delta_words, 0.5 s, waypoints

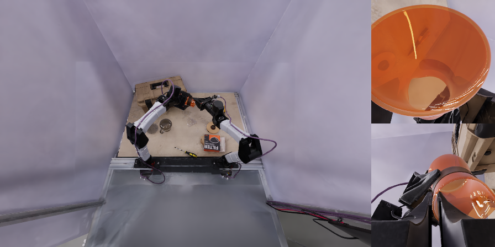R 76 645 556, -58 2 81, -3 100 -5, 6. L 28 676 565, 45 64 63, 28 -77 58, 72. Camera 961, 1 88 48, 100 -1 0

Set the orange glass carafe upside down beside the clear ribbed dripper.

R down 1 tipnear 1 open 32 L close 41
